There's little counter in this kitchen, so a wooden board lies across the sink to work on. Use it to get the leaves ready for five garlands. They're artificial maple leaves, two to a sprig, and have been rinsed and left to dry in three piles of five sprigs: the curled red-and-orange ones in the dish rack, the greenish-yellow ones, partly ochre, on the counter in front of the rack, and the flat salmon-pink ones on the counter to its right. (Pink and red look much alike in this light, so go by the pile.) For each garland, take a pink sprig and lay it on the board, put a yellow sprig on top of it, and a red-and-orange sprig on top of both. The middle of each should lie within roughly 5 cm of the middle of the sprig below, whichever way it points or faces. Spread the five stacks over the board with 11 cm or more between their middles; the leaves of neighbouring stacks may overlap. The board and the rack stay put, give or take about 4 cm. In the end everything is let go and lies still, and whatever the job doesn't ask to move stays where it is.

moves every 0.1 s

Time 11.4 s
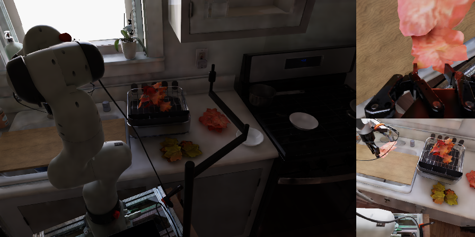C538 R371689480507599488595489469051e427576395

R420525472494469511490
R421528470496470511490
R422530468496472511490
R424533466497475511490
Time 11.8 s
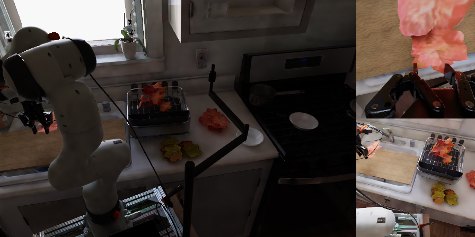C538 R347696471504599487600496499051e420577403

R426535464497478511490
R429538463498482510490
R432540462498485510490
R440540465498488508490
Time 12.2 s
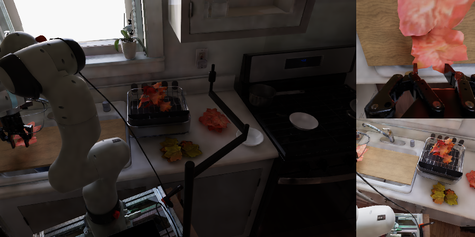C538 R326707460499599487598503517051e412580410

R447540468498491506490
R460537476498495505490
R470534483499498503490
R483529491
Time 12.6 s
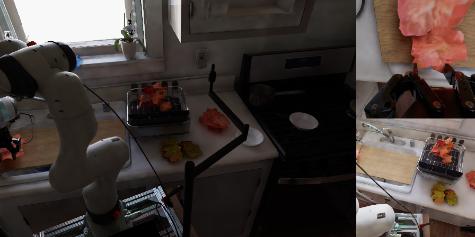C538 R314717451496599485597508523051e404584416

R492525496
R497519499
R500515500
R501510500
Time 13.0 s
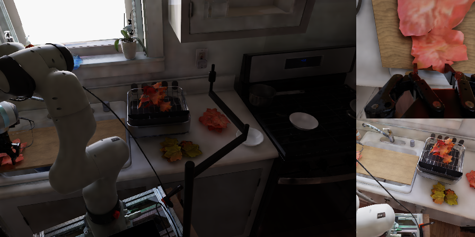C538 R312723451496599484597508523051e400587419

R501506500
R502503501
R502502500
R502502500501500501514
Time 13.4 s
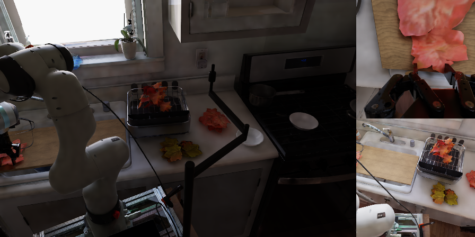C538 R312724451495599484597508523051e400587420

R502502500501500501514
R503502500501500501514
R504502499501500500506
R504501499
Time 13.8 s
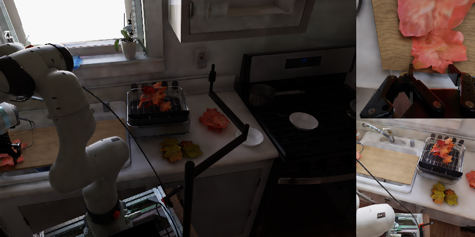C538 R312724451495599485597509523065e400587420

R504500499
R502499500
R502498500
R502498500
R501498500
R501498500
R501498500
R501498500
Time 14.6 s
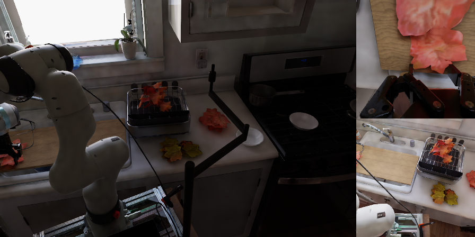C538 R312724451495599485597508523065e400587420

hold
hold
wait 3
R501494501
R501487502
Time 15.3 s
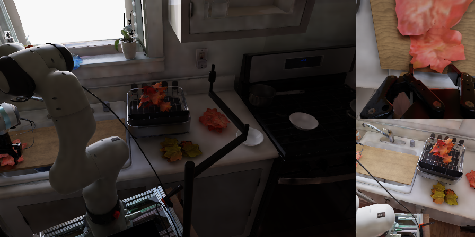C538 R313724451495599485597509523065e401587419

R504475506
R507465508
R520459515498502499500
R530458522498503499500
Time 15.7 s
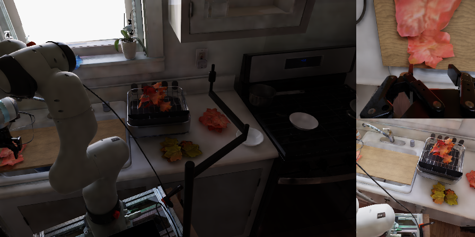C538 R315715455495599487597507522065e405584415

R545460527497505499509
R556464529497507500509
R567469528497511499507
R573472526498514499500
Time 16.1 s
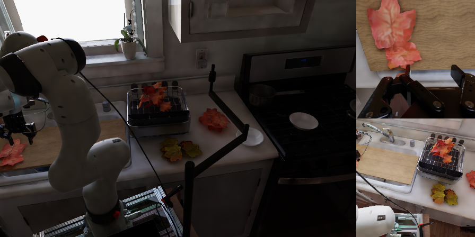C538 R331705466497599489599505512074e414580409

R577475523499519498500
R578476521499522498500
R580478519500527498500
R580479519500531497500
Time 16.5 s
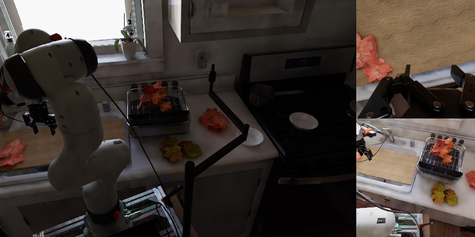C538 R355699476498600491599501488074e423577400

R581481519501534497500
R583482519502535496500
R585483520503535496500
R585484520503535496500
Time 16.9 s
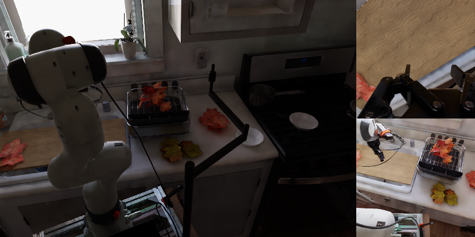C538 R380694484498600494589499454074e430576391

R586485521503536496500
R586486521504536496500
R586487521504536496500
R585487522504536496500
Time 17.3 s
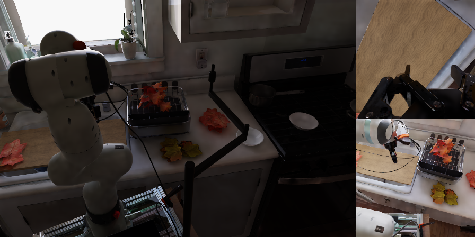C538 R406691491501600499565499424074e433576385

R585488523504536497500
R585489524505535497500
R585489526506535498500
R585489529506536498500
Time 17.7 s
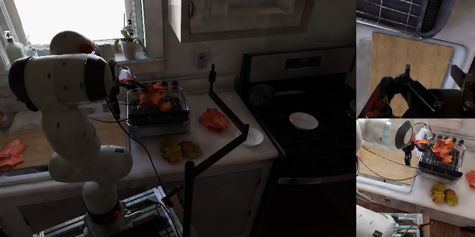C538 R433688497504600504533502406074e434576384

R585490531507536499500
R586491533506536499500
R587494535506535499500
R588497536506535500500
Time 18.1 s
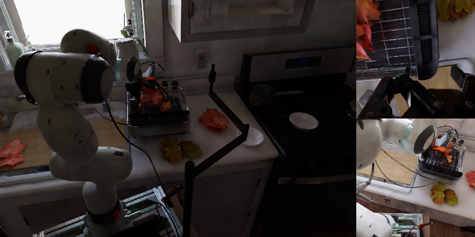C538 R458684503506599510496510401074e435576387

R589499538506535500500
R590501538506535501500
R590502538506535501500
R589503539506535502500
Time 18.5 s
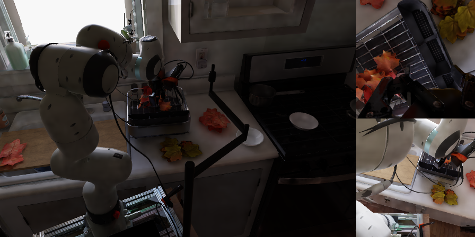C538 R481683510509599515466517408074e437576395

R587506540507535504500
R585508541507534505500
R583513541507532505500
R581517542507531505500
